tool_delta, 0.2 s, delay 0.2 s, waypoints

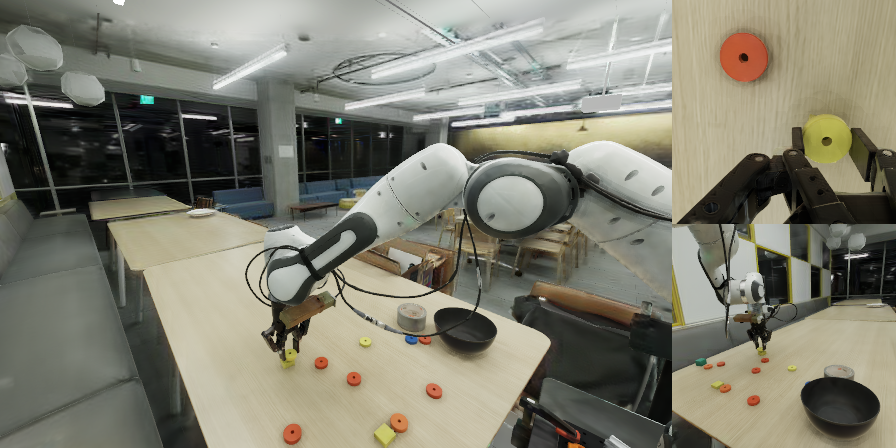R -130 505 618, 2 100 1, -73 1 -69, 36. Camera 547, 0 24 97, 100 1 0

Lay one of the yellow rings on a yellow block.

R491503507499499500464
